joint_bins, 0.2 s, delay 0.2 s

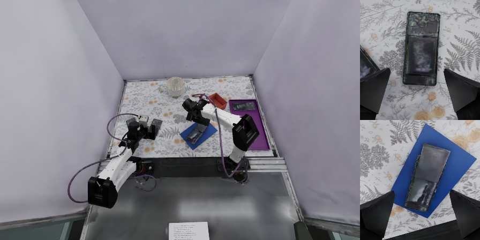R joints 43 97 77 -59 23 63, 269 -103 115, 41 -17 -90, -38 -92 1, 93. L joints -12 44 18 -12 4 2, 240 243 69, 75 -22 -62, -27 -96 2, 93. Camera -179 -20 952, 49 4 -87, -3 -100 -6

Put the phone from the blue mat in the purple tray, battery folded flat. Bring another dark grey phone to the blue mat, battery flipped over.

133 133 119 137 129 138 254 128 129 128 129 128 128 254
